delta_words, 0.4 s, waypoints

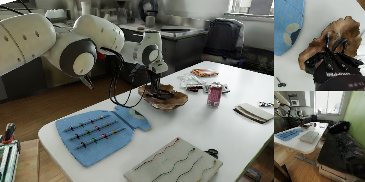R 102 514 1011, 9 99 10, 34 -13 93, 9. Camera 572, 0 44 90, 100 0 0

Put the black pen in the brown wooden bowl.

R open 19
